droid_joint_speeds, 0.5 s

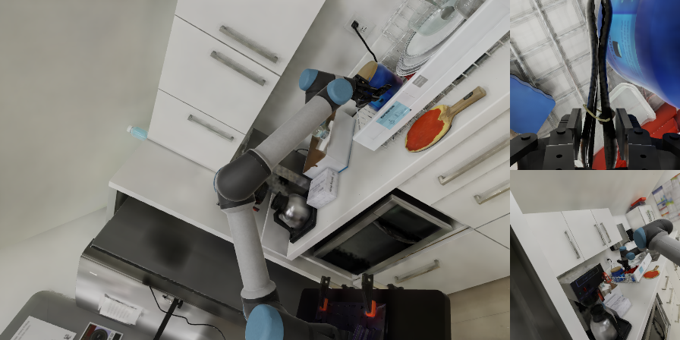R joints -200 -40 62 -134 -85 -102, 871 -158 127, 37 -4 -93, 92 -12 37, 26. Camera -23 -762 557, 50 85 -15, 32 -35 -88

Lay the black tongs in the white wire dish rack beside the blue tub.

[0.01, 0.10, 0.06, -0.16, -0.01, 0.01, 1.00]
